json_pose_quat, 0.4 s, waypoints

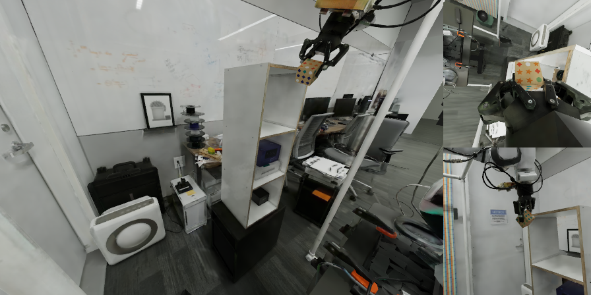R 498 -50 269, 19 33 -92, 94 20 27, 59. Camera 170 515 216, 78 -48 -40, -52 -85 3
{"arm": {"position": [0.498, -0.050, 0.269], "rotation": [0.025, -0.603, -0.774, -0.194], "gripper": 0.059}}

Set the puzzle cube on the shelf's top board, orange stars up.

{"arm": {"position": [0.546, -0.014, 0.354], "rotation": [0.183, -0.647, -0.689, -0.271], "gripper": 0.019}}
